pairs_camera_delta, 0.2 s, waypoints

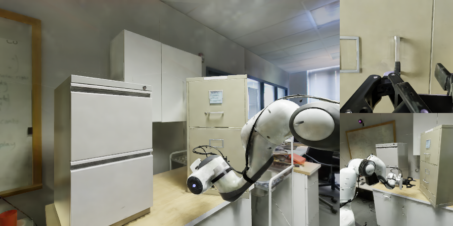R 260 326 932, 48 14 87, -3 99 -14, 55. Camera 525, -1 -100 1

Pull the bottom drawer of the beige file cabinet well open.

position x=-3 y=-5 z=+14 rotation rx=+2.5 ry=-0.2 rz=-1.5
